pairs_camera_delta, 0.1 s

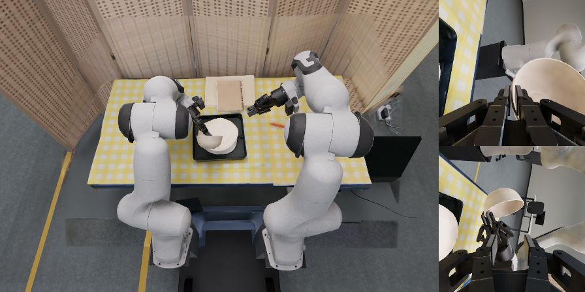R 138 -150 1111, -89 44 9, -24 -28 -93, 34. L -47 -48 1200, 63 77 -11, -1 -13 -99, 7. Camera 1233, -2 -46 -89

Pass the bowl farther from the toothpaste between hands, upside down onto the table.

R: position x=-24 y=-13 z=-4 rotation rx=+0.6 ry=-9.8 rz=+0.8 grip=+1 | L: position x=+46 y=-15 z=+7 rotation rx=-14.3 ry=+0.4 rz=+2.5 grip=-7
